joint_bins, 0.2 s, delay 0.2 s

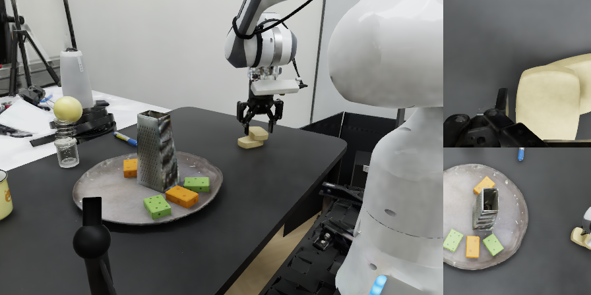R joints -46 41 2 -101 0 143 -6, 469 -461 40, 0 2 -100, 62 78 1, 76. Camera -17 438 427, 52 -75 -40, -82 -57 1

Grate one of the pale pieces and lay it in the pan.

128 128 128 128 128 128 128 208
